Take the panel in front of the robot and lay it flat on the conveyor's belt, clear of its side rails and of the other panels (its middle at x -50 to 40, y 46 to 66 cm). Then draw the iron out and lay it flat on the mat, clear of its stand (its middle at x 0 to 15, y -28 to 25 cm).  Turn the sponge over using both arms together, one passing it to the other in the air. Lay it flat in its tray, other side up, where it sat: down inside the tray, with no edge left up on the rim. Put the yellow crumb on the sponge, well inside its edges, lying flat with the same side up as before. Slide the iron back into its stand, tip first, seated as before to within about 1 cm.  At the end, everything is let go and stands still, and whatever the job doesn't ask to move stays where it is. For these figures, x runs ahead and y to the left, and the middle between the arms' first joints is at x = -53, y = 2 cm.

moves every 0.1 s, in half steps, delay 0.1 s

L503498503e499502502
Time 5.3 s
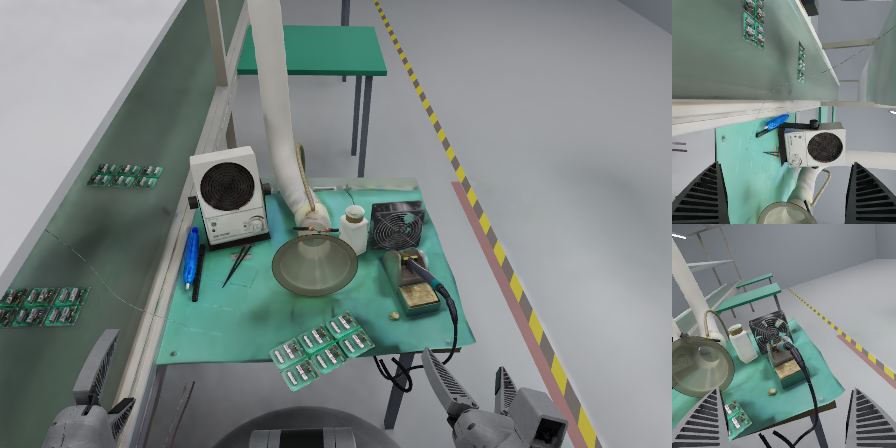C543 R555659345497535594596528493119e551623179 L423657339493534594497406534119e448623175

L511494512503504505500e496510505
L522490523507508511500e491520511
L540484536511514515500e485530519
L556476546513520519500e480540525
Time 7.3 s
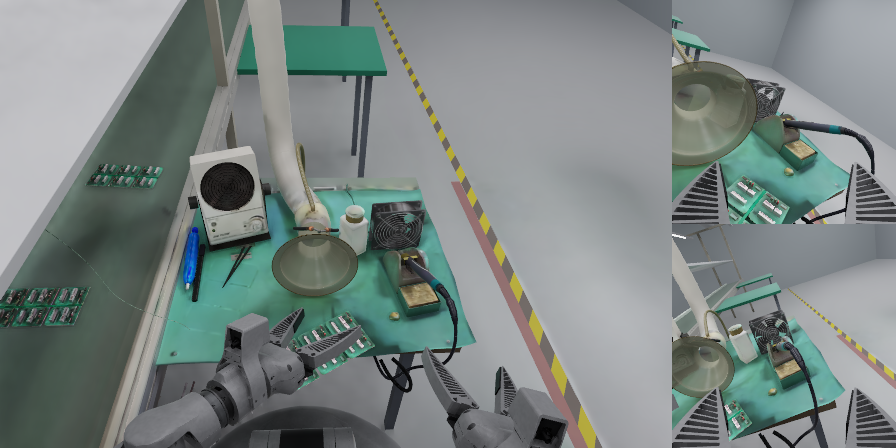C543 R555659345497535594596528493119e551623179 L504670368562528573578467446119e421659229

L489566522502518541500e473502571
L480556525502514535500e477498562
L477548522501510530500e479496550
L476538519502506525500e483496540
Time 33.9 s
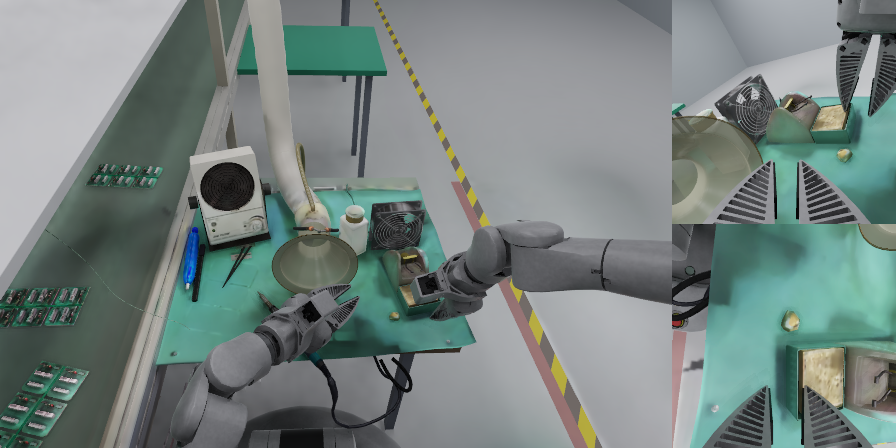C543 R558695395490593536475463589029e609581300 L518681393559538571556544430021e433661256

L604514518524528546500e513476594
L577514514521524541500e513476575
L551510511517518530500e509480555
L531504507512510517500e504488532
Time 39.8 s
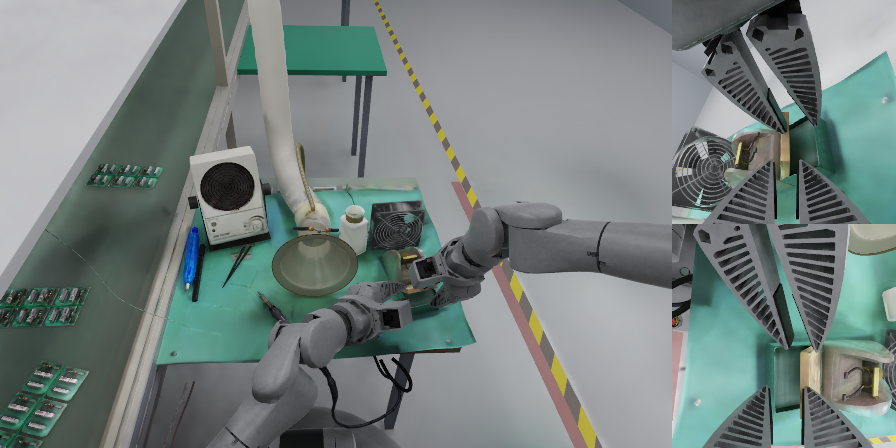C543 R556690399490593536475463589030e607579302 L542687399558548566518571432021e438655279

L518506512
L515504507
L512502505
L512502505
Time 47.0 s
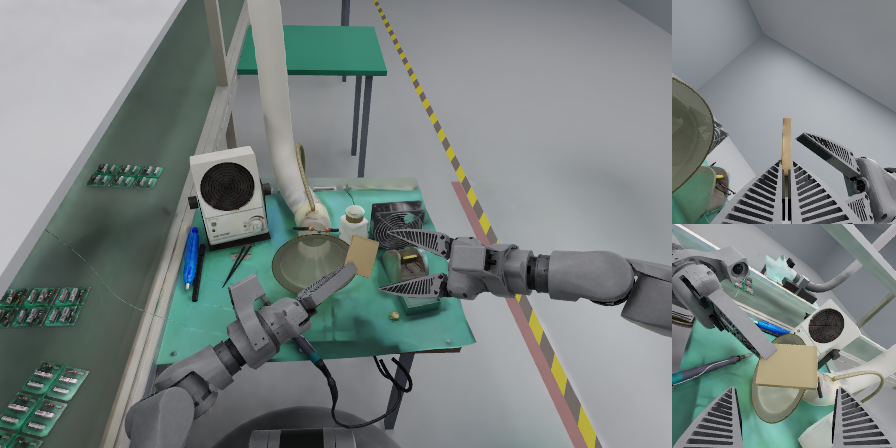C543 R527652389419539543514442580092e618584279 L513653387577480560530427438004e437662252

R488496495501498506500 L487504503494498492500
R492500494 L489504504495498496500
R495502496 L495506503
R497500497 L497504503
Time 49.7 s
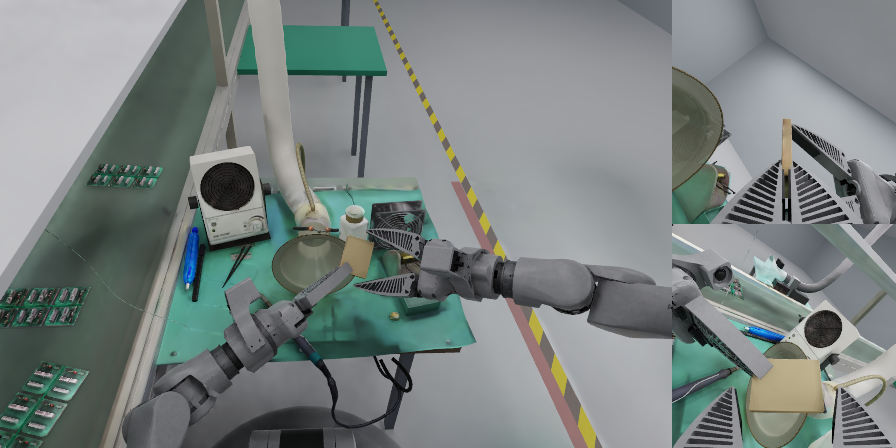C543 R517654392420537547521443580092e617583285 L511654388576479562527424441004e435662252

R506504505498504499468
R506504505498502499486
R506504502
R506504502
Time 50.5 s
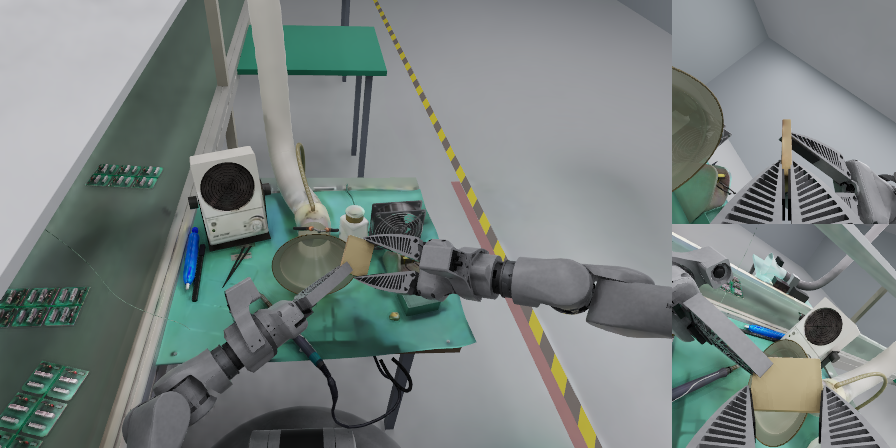C543 R517655393421537548522444580065e617583285 L511654388576479562527424441004e435662252

hold
hold
hold
L498500499500500500526
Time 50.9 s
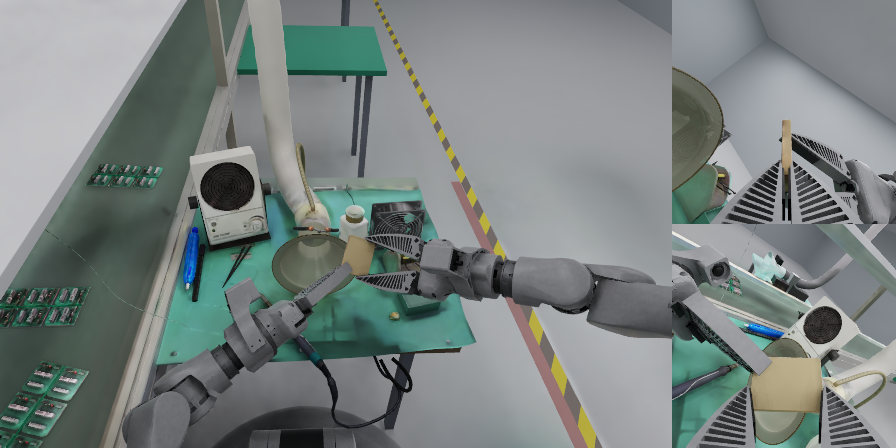C543 R517655393421538548522444580065e617583285 L511654388576479562527424441004e435662252

L498500499500500500526
L492504494500500500514
L486506489
L481508485e474500484
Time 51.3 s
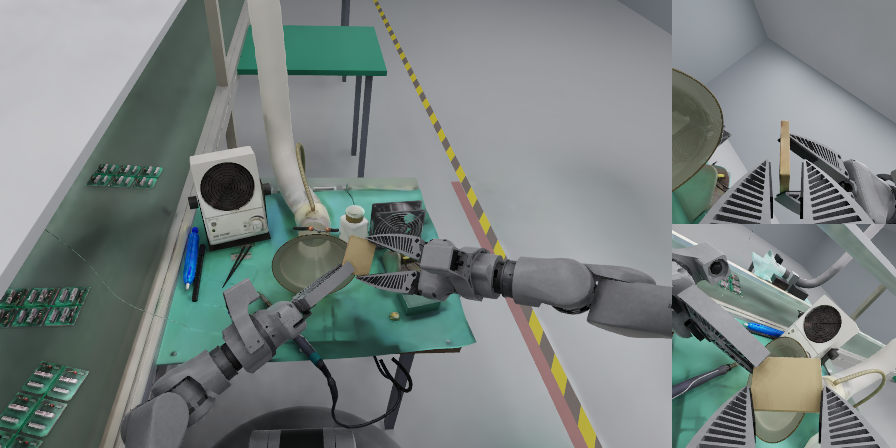C543 R518655393421538548522444580065e617583284 L510654387576479562527424441029e434662251

L480508483e473500483
R508508499493508499500 L471514481
R520516498484518497500 L465512476
R528514500480526496500 L457508470505496512500
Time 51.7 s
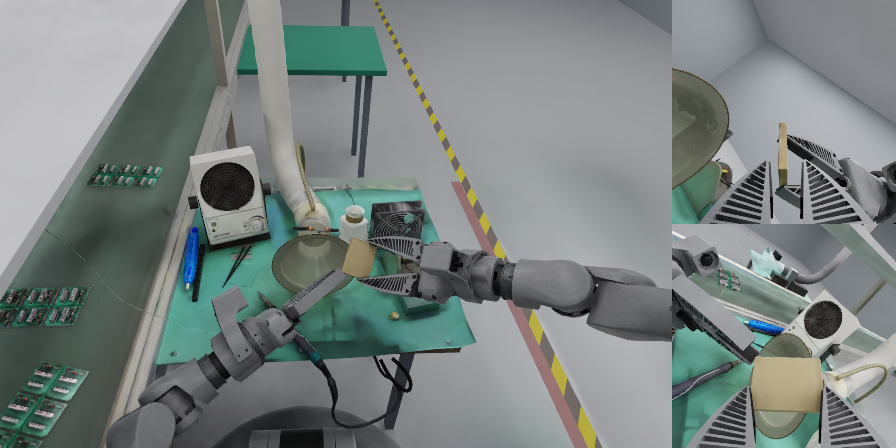C543 R519657393423541550525447581065e617583283 L505655383576479562527424441029e430662247

R530510504480528496500 L452508471509494523500
R532508505480528496500 L451506475511494527500
R533510504478528495500 L453506482511492527500
R535510505478528495500 L453504485513492529500
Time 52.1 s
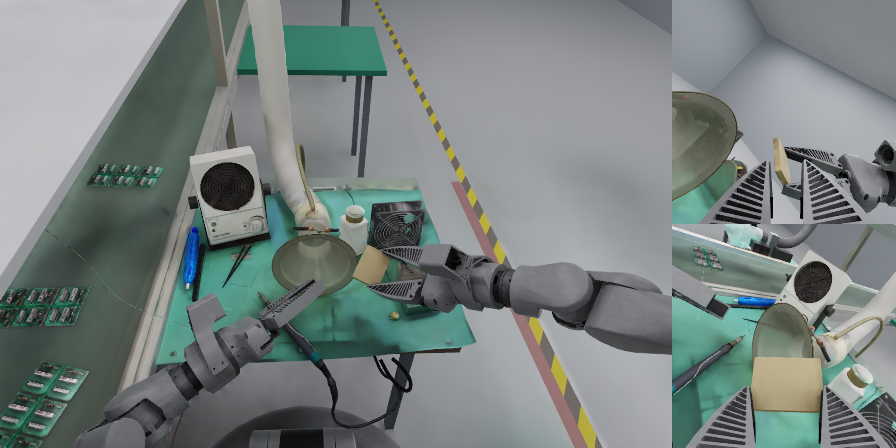C543 R525662392435552556540460583065e619582276 L496655378576485563539433437029e424661240

R533512507478528495500 L454504483513492529500
R533516504478528495500e499498502 L454504483513492529500
R533518501478528495500e498492512 L454504483513492529500
R535524498477528494500 L454502483513492529500
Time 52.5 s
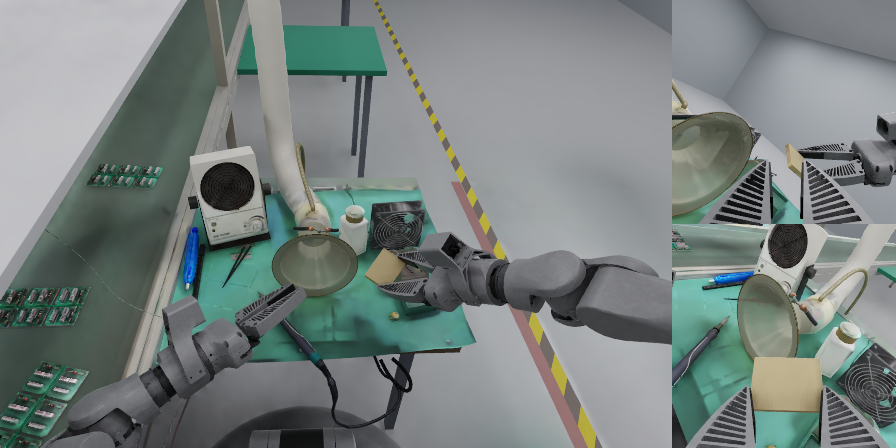C543 R532665392448563558556473578065e619580276 L488655374575494566554448434029e418659233

R534522500478526492500 L454502483513492529500
R533516501478526492500 L454502483513492529500
R534524497475528492500 L454500483514492527500
R538526501475528492500 L454500483514492527500
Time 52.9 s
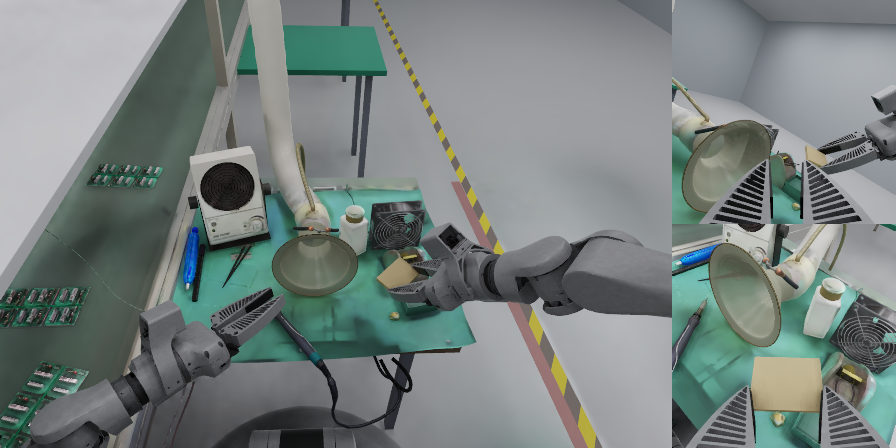C543 R538669391462574555571485569065e618575281 L478655371572503569566466433029e412656226

R538528501477526494500 L454502483513492529500
R537528502478526492500 L454500483513492529500
R537528505476526491500 L456500482514492527500
R536532506475526492500 L460500483512494526500
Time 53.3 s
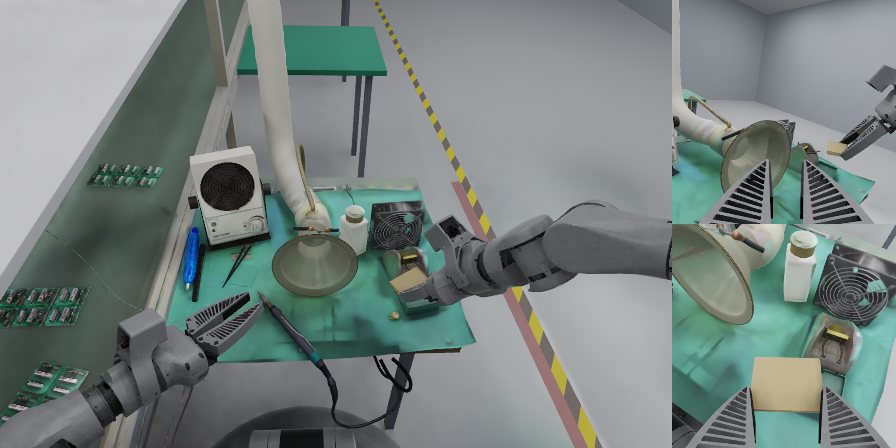C543 R545674391475584547583494555065e613569291 L469655367567509573574486434029e408652219

R535534511477528494500 L463500485509494523500
R530538517479524493500 L478500492507496514500
R523538519482518493500 L493500496
R517534517485516493500
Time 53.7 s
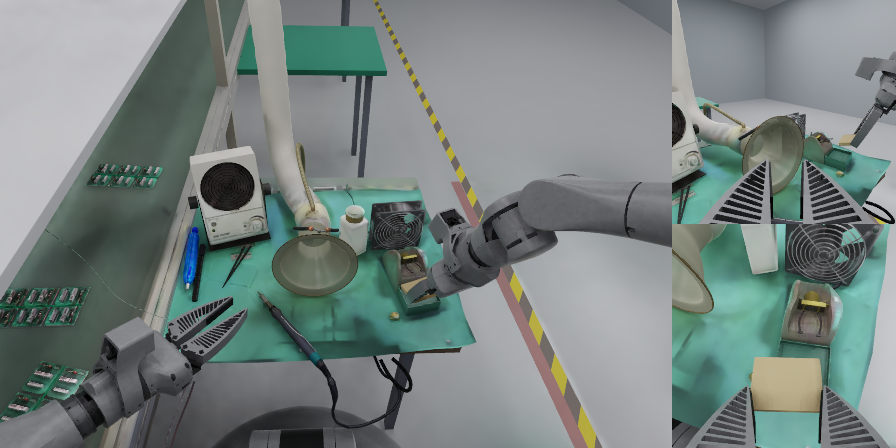C543 R551680393485592537592499539065e607566301 L464655365564513576577499436029e405649214

R510522510491510495500 L496500502
R507518511494506498500e485516521 L497500503
R505516512494506498500e485518521 L497500503
R506520508494506498500
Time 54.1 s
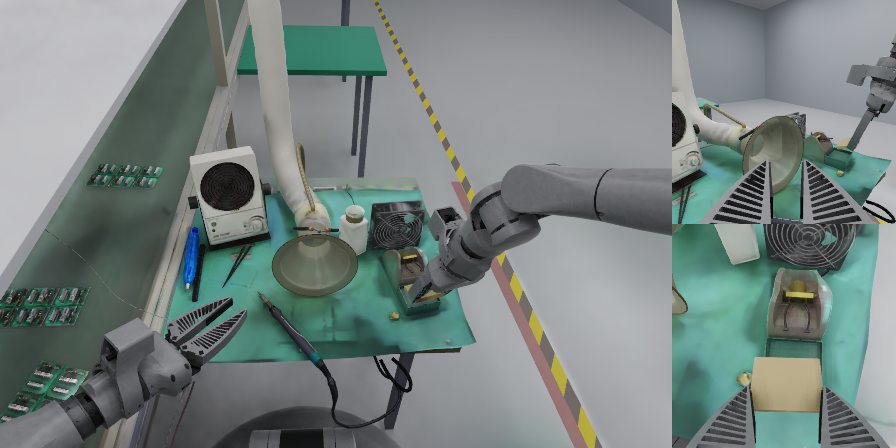C543 R553684395490594531595499532065e601567308 L464655365564513576577499436029e405649214

R502516507496504499500
R501512508497504497500
R499508507497504497500
R501508508
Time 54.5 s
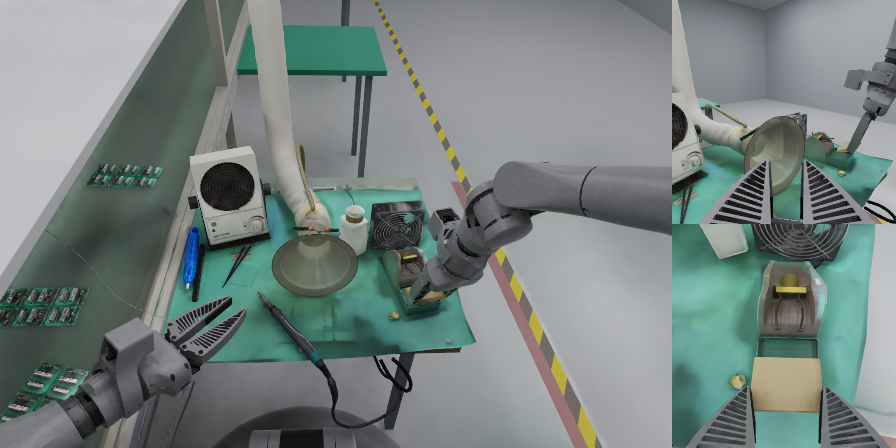C543 R554687396492596528596499529065e599569311 L463655365563513576577499436029e405649214

R501508508497502500500
R499508507
R499504504
R496502502
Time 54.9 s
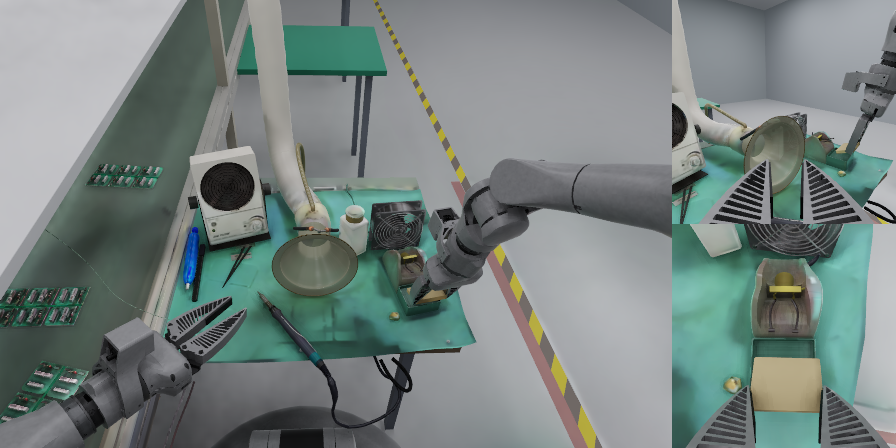C543 R555689397493596527596500527065e597570312 L463655365563513576577499436029e405649214

R496500502
R496500502
R497498503
R497498503
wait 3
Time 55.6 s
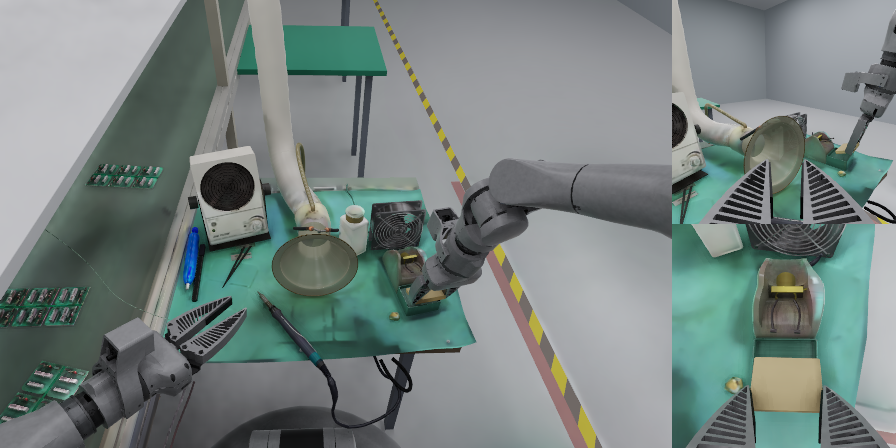C543 R554689398492596527596500527065e597570313 L463655365563513576577499436029e405649214

hold
R498510506
R495520509
R495522512
R496518515503498500500
R495512512
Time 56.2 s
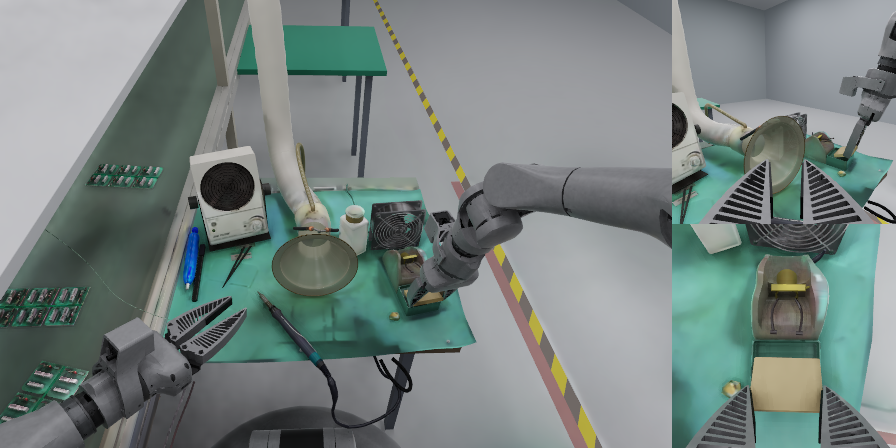C543 R554692399493596527596500528065e595572314 L463655365563513576577499436029e405649214

R494506513
R494502516
R497502513
R498502512
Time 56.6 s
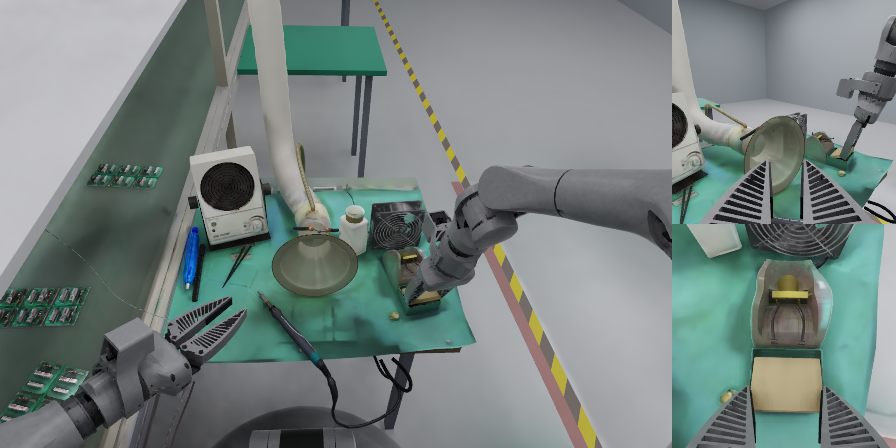C543 R553693401492596527596499528065e594573315 L463655365563513576577499436029e405649214

R498502512
R497502510
R498502506
hold
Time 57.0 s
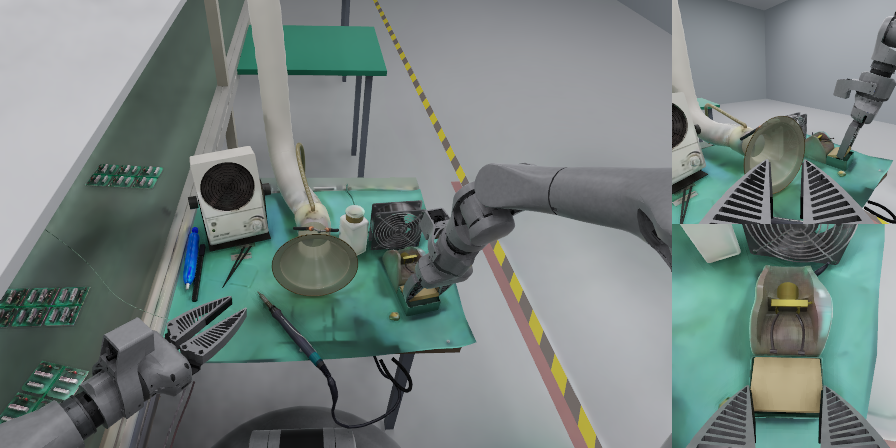C543 R552694403492596528596499528065e593573316 L463655365563513576577499436029e405649214

hold
hold
hold
R500498500500500500521
R500498500500500500521
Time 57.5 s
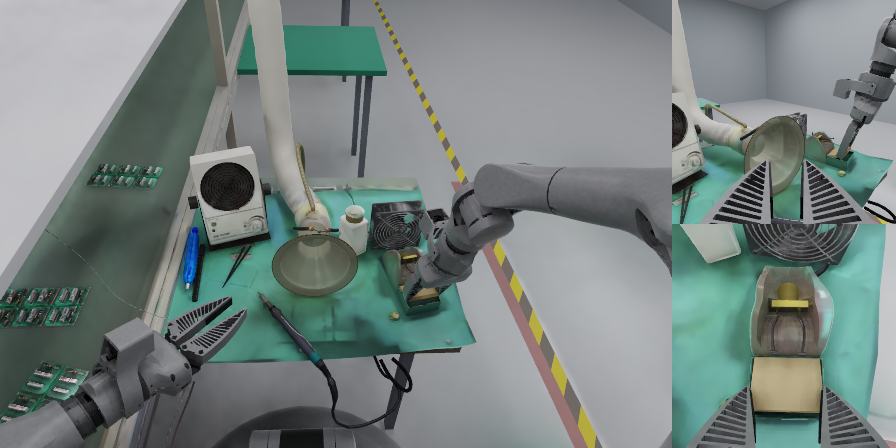C543 R552694403492596528596499528069e592573317 L463655365563513576577499436029e405649214

R501496498500500500512
R501494498
R499474492498496499500
R496456483497492497500
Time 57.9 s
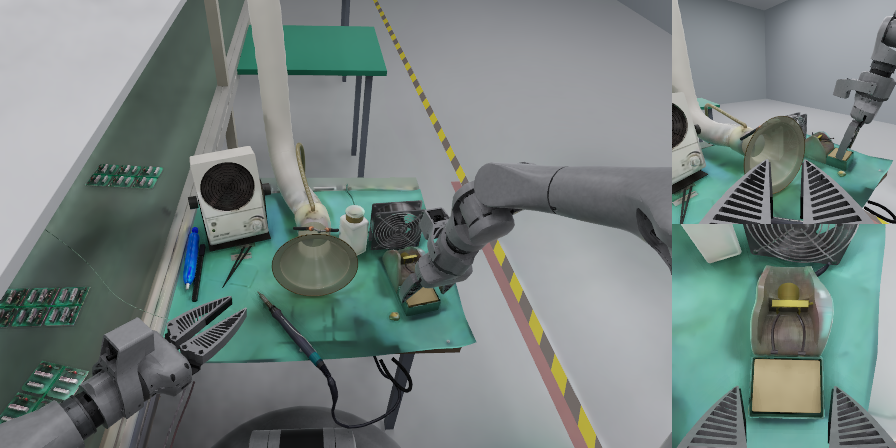C543 R552693403492596527596499529084e592573317 L463655365563513576577499436029e405649214

R481468482491480495487
R470490483486470491487
R463506485483466489484
R461514481480468489491
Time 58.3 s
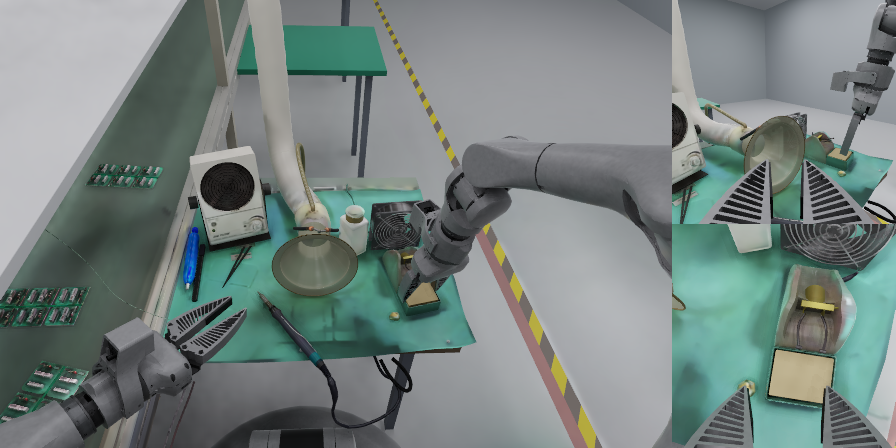C543 R548688399493598519590498544067e587570320 L463655365563513576577499436029e405649214

R475512487488482493500
R478510489492484494490e463516516
R480508489489480494489
R479512485489482494495
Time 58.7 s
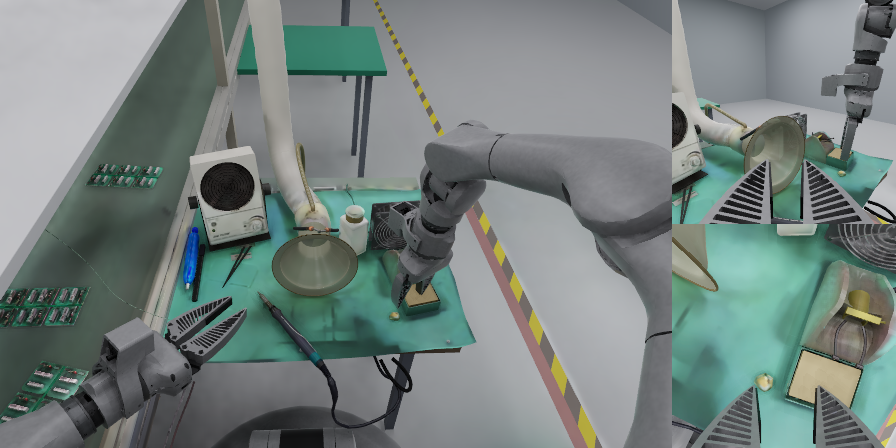C543 R543690397496599510582498558051e576572325 L463655365563513576577499436029e405649214

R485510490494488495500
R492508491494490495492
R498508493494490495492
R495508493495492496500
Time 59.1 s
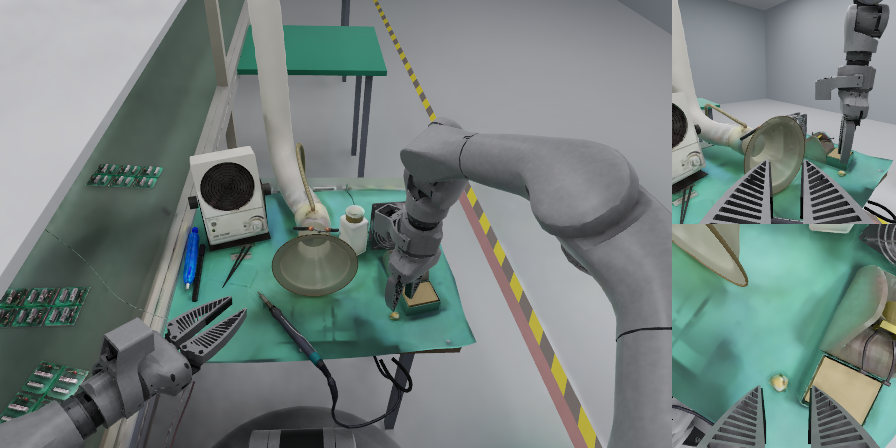C543 R539691395498600505576499566041e569574328 L463655365563513576577499436029e405649214

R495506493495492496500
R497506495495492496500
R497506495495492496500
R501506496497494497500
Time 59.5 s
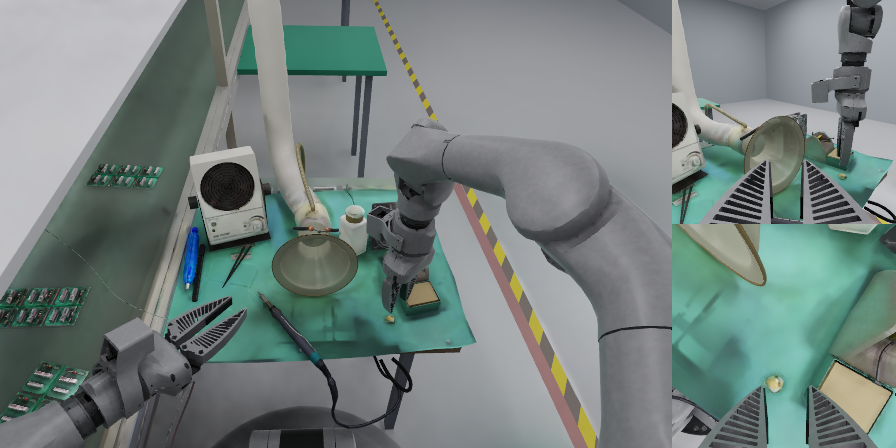C543 R537691394499600501571499570039e565575329 L463655365563513576577499436029e405649214

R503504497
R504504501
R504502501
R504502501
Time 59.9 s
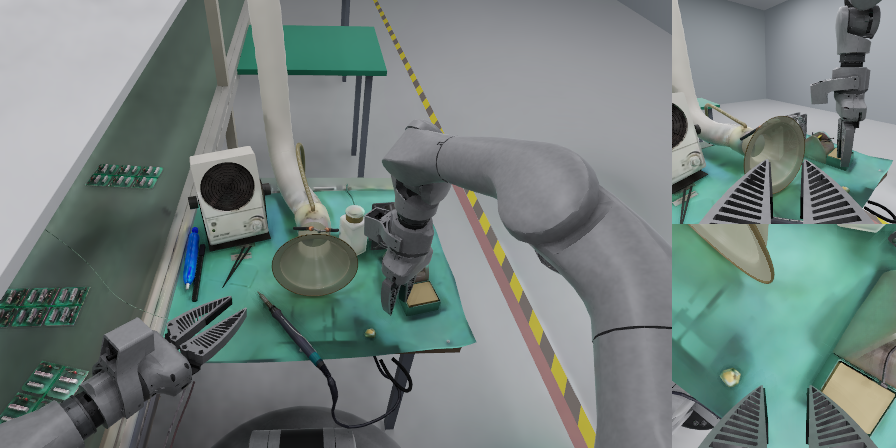C543 R537692394500600500570500571039e564575329 L463655365563513576577499436029e405649214

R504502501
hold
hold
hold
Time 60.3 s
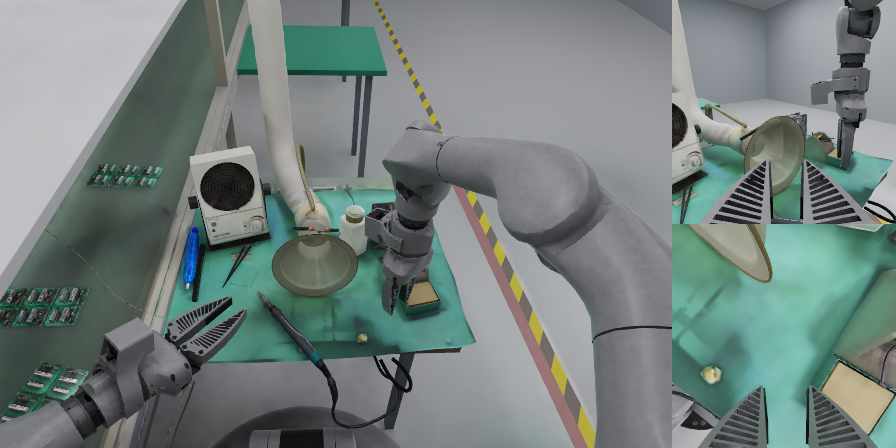C543 R537692394500600500570500571039e564575329 L463655365563513576577499436029e405649214

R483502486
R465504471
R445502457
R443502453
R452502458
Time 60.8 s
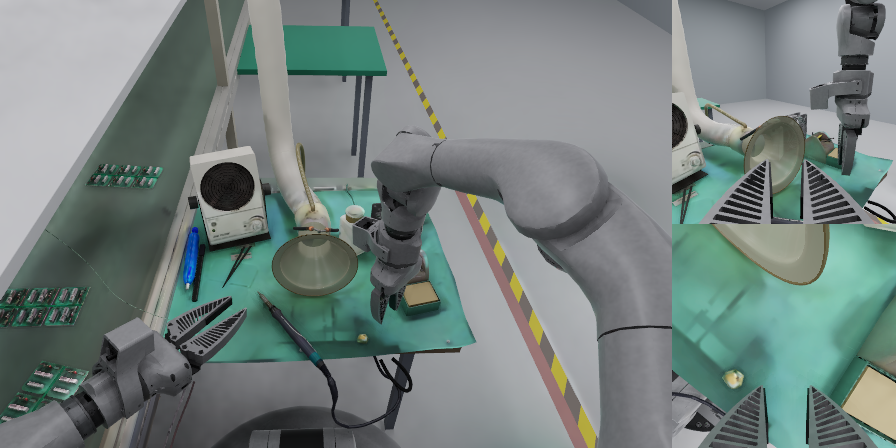C543 R530693388501600501570499571039e564574329 L463655365563513576577499436029e405649214

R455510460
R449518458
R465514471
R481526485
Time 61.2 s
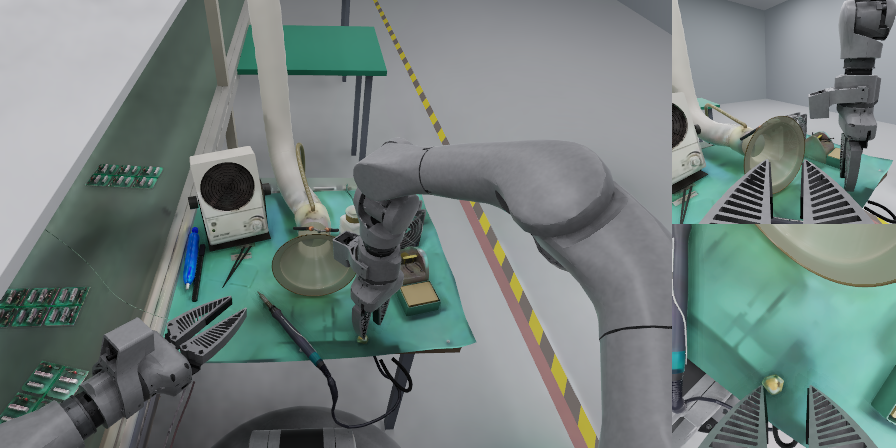C543 R522696381501600501570499571039e564574329 L463655365563513576577499436029e405649214

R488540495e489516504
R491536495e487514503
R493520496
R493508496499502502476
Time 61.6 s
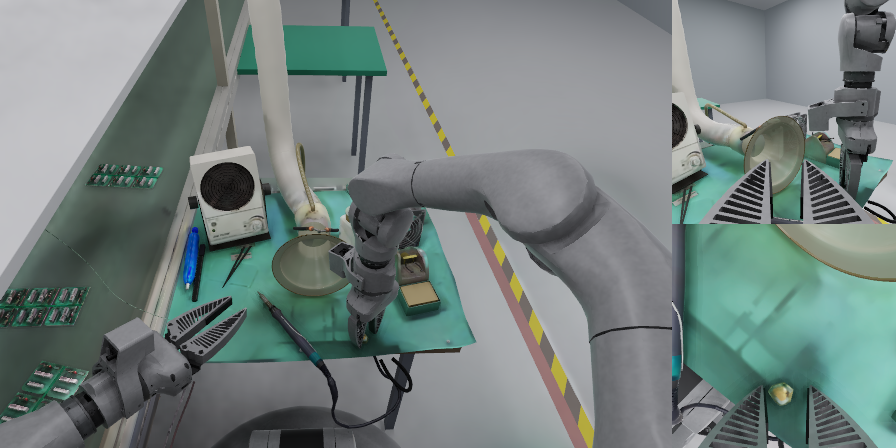C543 R521702380501600501570499572039e562576330 L463655365563513576577499436029e405649214

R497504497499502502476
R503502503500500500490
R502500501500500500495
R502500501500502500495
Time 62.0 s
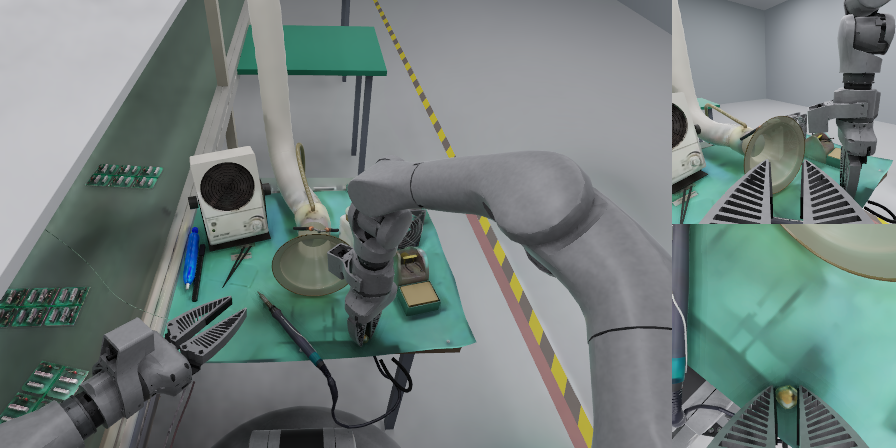C543 R520702379500600500570500571020e562576330 L463655365563513576577499436029e405649214

hold
R500482500500500500506
R500464497
R504444501
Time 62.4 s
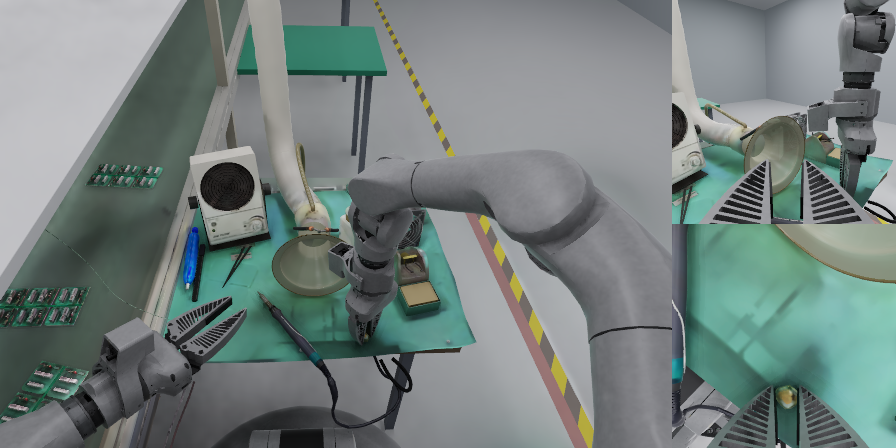C543 R520701380500600501570499571020e562575329 L463655365563513576577499436029e405649214

R508434506
R516440518
R528450526
R519470518
